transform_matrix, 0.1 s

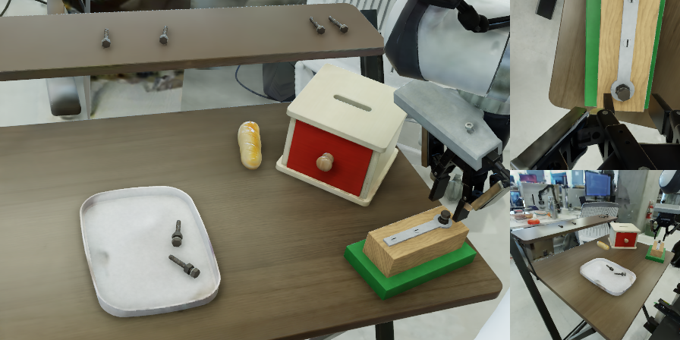R 557 -248 82, 0 -1 -100, 91 40 -1, 41. Camera -97 213 690, 74 -22 -63, -17 -98 15
matrix: -0.405 0.914 -0.004 0.557 0.914 0.405 -0.014 -0.248 -0.011 -0.009 -1.000 0.082; gripper: 0.041

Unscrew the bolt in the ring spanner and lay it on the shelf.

matrix: -0.374 0.928 -0.006 0.550 0.928 0.374 -0.002 -0.244 0.001 -0.006 -1.000 0.077; gripper: 0.040
